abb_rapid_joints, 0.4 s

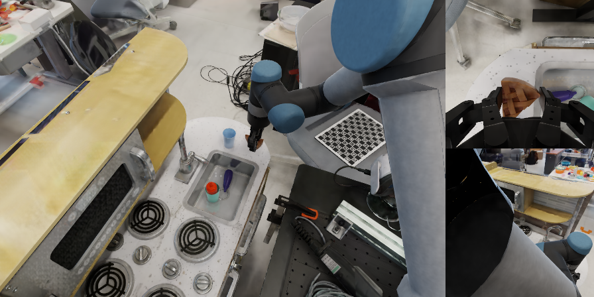R joints -226 -43 103 -150 -90 131, 517 -346 78, 0 0 -100, -6 100 0, 48. Camera 367 231 803, 26 -55 -79, -90 -43 0
MoveAbsJ [-226.2,-43.2,103.1,-150.1,-89.9,130.6], vmax, fine, tool0;
g_MoveTo 48.2;

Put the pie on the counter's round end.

MoveAbsJ [-227.9,-36.8,100.3,-153.6,-89.9,129.3], vmax, fine, tool0;
g_MoveTo 8.3;
